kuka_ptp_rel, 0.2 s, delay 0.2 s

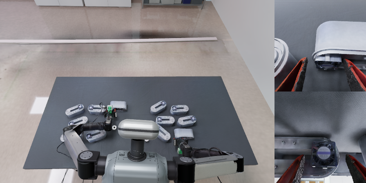R joints -13 106 -34 -95 -72 -89, 292 -334 49, 62 2 -79, -5 100 -1, 57. L joints -2 139 -68 102 74 -96, 518 242 44, 87 6 -50, 6 -100 -1, 57. Camera -129 7 1303, 57 1 -82, 5 -100 2

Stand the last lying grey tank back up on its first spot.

R: PTP_REL {A1 -0.04, A2 0.17, A3 0.01, A4 -0.03, A5 -0.35, A6 0.28}
R: GRIP(53.8)
L: PTP_REL {A1 -0.09, A2 0.06, A3 -0.02, A4 -0.01, A5 0.14, A6 -0.08}
L: GRIP(54.3)
